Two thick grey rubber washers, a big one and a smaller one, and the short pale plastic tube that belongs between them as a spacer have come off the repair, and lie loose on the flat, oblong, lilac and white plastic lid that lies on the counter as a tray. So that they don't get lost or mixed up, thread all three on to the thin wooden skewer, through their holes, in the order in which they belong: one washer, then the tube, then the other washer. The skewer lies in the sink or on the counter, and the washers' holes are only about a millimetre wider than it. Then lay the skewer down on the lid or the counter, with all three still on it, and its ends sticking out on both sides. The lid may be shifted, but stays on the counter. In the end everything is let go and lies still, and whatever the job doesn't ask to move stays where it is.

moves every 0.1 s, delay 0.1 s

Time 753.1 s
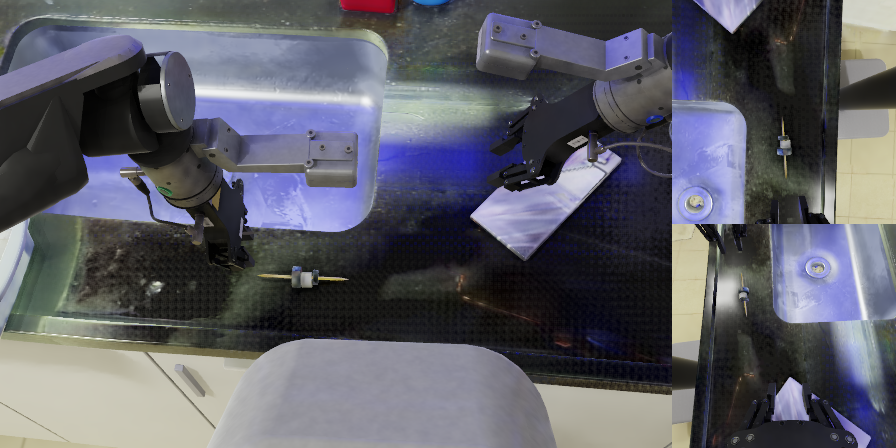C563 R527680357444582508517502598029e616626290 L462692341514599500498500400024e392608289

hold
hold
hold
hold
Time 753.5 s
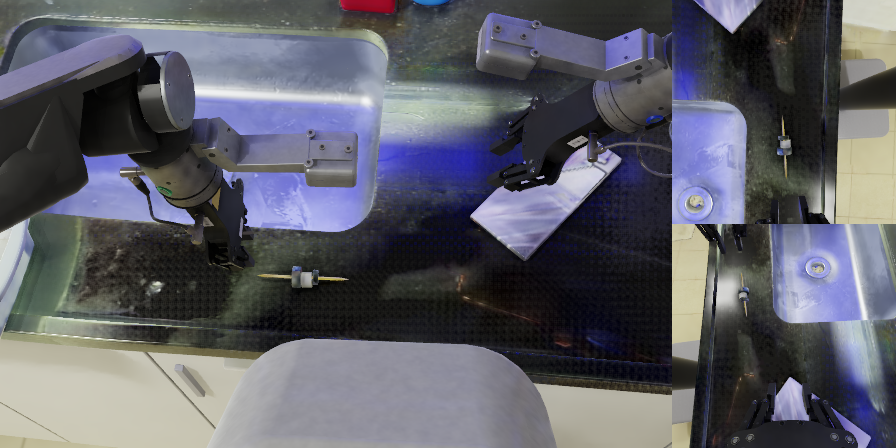C563 R527680357444582508517502598029e616626290 L462692341514599500498500400024e392608289

done
